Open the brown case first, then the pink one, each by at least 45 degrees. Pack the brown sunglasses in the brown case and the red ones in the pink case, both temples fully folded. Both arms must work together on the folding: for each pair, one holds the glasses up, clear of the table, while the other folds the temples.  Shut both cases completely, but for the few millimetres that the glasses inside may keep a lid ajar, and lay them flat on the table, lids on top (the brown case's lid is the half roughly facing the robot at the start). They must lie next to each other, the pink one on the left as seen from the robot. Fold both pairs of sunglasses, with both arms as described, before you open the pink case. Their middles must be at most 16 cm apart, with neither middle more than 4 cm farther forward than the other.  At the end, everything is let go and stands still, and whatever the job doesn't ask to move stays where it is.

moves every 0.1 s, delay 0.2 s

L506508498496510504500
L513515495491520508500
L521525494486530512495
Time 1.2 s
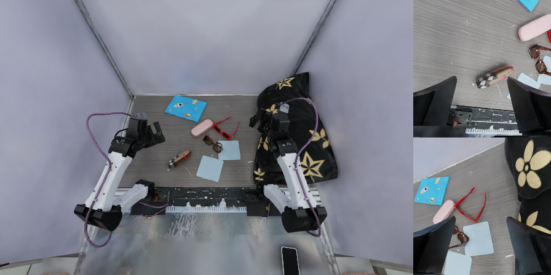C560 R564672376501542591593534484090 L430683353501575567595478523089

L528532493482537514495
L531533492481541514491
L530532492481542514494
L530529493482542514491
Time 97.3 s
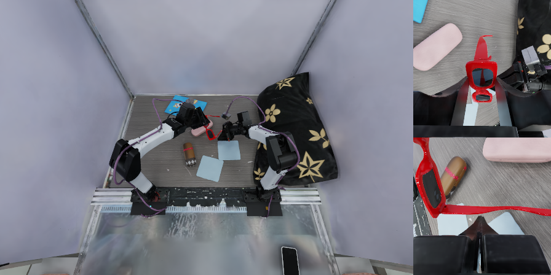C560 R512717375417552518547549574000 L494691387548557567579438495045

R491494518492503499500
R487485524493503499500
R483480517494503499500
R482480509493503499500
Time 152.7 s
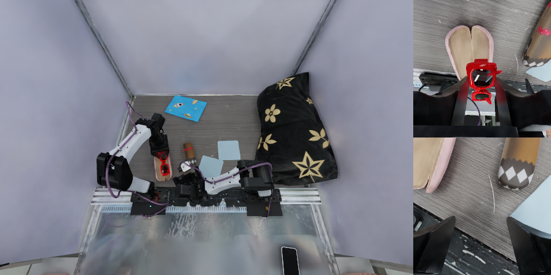C560 R468729318461558572588499548090 L436711343503600501597497526045

L503500502501498497490
L503500501
hold
hold
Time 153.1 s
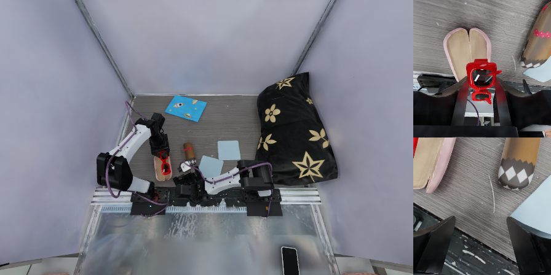C560 R468729318461558572588499548090 L436711344505600502596495527045

hold
hold
hold
hold
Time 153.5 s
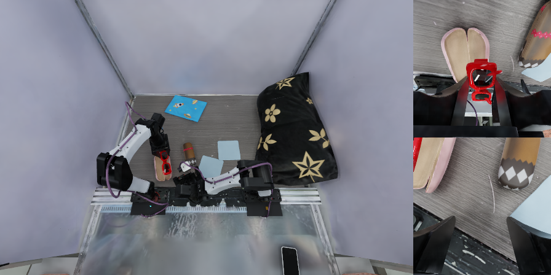C560 R468729318461558572588499548090 L437711344506600502596494528045

L491503499501501500490
L483505498501502500490
L477507496501501500490
L477506496501501500490
L486503502503502500490
L494501507505503500490
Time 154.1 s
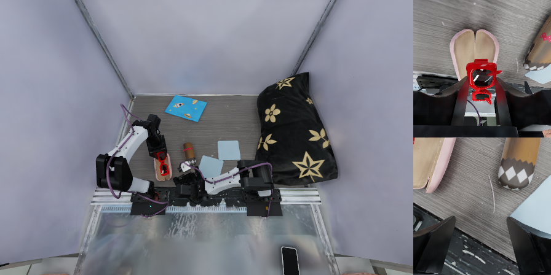C560 R468729318461558572588499548090 L433713343506600501595494531045

L501509509505504500490
L502517508504504500490
L502525505503504500490
L503528506502503500490
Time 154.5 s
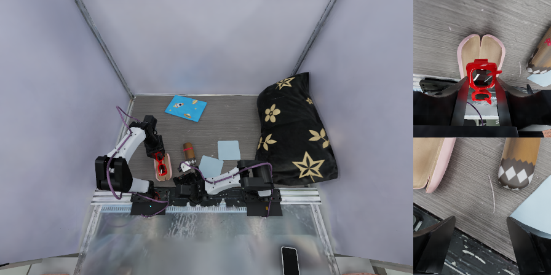C560 R468729318461558572588499548090 L429715344506600504594493532045

L503529503500504500490
L503529500498504500490
L500521499498501502490
L498513500498499504490
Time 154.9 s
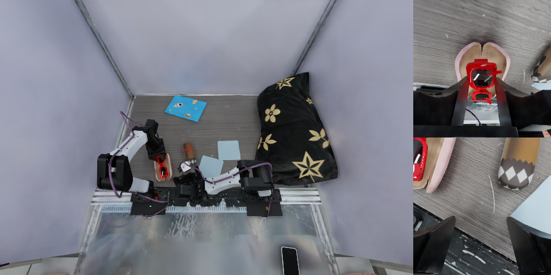C560 R468729318461558572588499548090 L429723343506600503595493532045

L502505504499499507490
L507504505498500511490
L511504505496501514490
L512502508497500516490
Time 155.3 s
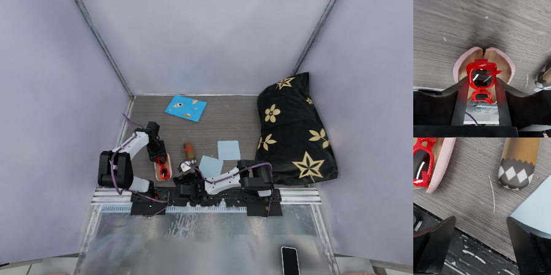C560 R468729318461558572588499548090 L430727342505600501594495533045

L510501509497499517490
L508501507497499518490
L506501505496499518490
L504501503496499519490
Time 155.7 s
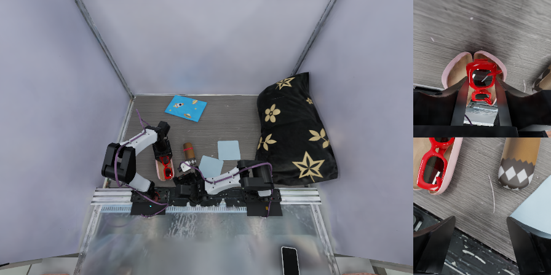C560 R468729318461558572588499548090 L435729344494600498595506531045

L502500502496499519490
L500499502496500519490
L501499503496501518490
L502499504496502517490
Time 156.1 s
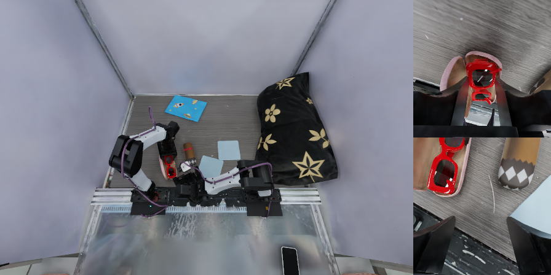C560 R468729318461558572588499548090 L439731345482598494593519531045

L501499504498502513490
L499498503499502509490
L497498503501501507490
L497498503501501506490
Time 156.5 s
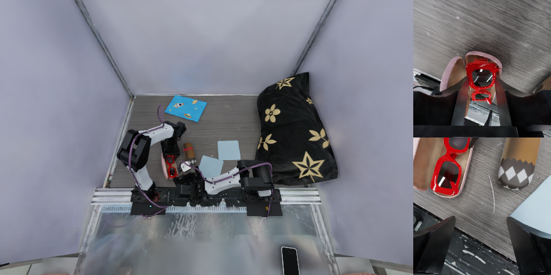C560 R468729318461558572588499548090 L440731346471595490591531529045

L497498503501502505490
L497498503501502505490
L497498502500502505490
L498498502500502504490
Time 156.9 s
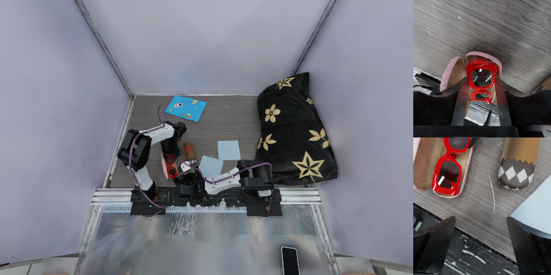C560 R468729318461558572588499548090 L440731346470595490590532529045

L498499500
L498499499
L498499499
L499499498
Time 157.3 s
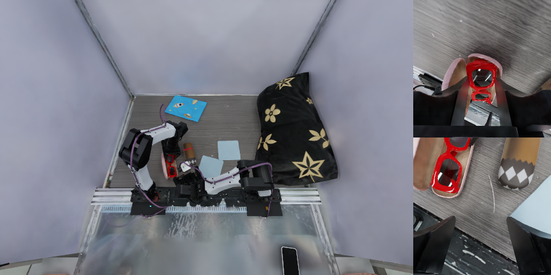C560 R468729318461558572588499548090 L440731347466594491589535528045

L499499498
hold
hold
hold
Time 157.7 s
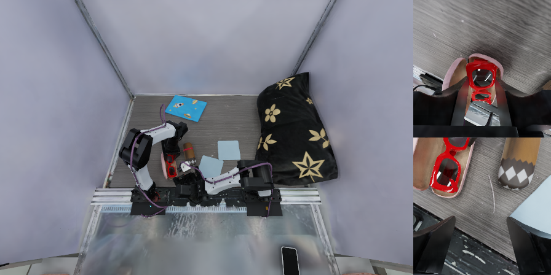C560 R468729318461558572588499548090 L440731347465593491589536528045

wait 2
L498498495498499500514
L496496490496498502508
L501484491495499501506
L508474494496499500500
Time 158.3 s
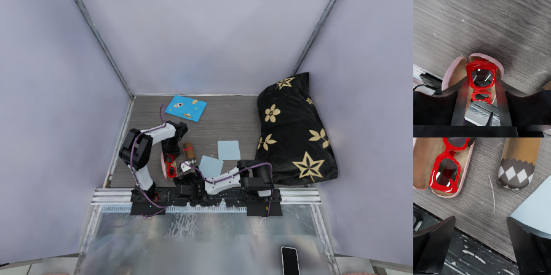C560 R468729318461558572588499548090 L440731346465593491589536528045

L516462502499500496500
L522456506502501492500
L522458503504502485514
L520460500506503479514
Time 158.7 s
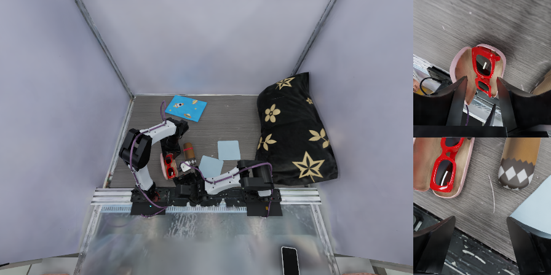C560 R468729318461558572588499548090 L441724347464593489589538526052

L510472489506504476529
L503484483505504476519
L497496480503504478513
L496504484502502483506
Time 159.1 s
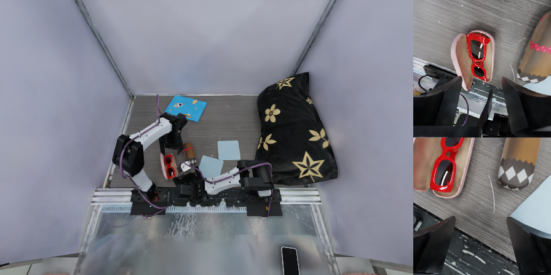C560 R468729318461558572588499548090 L445713347478598497594522525077

L499506492502502486505
L501505497503501488500
L501504498503500490500
L500503499503500490500
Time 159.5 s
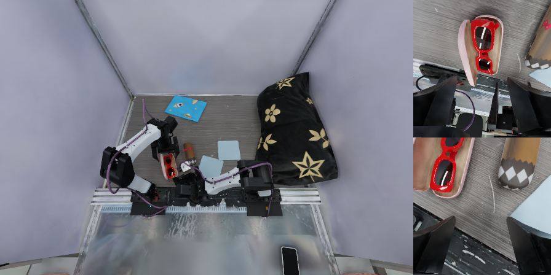C560 R468729318461558572588499548090 L441712340489599497596511525088

L500503499504500491500
L500504499504500491500
L501503499503500492500
L503502502503500493500
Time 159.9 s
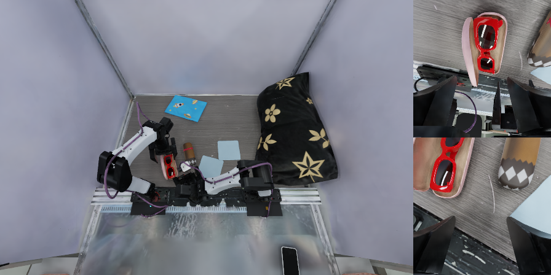C560 R468729318461558572588499548090 L439713338495600497596506526088

L505502504503500494500
L506503504503500495500
L506502504502500495500
L505502504502500495500
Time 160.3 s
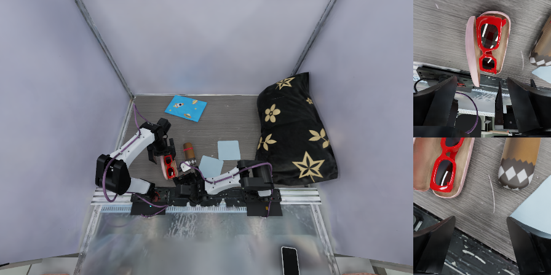C560 R468729318461558572588499548090 L438713337496600498596504527088

L505501504502500496500
L503501503502501497500
L502500501
hold
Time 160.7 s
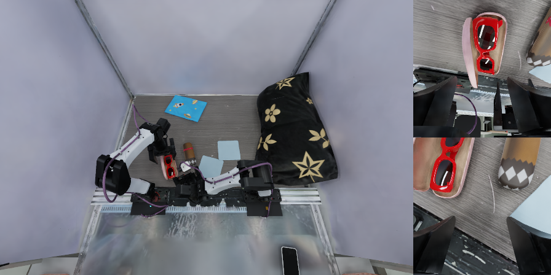C560 R468729318461558572588499548090 L439714338499600499596501527088

hold
hold
hold
L501512503501498500500
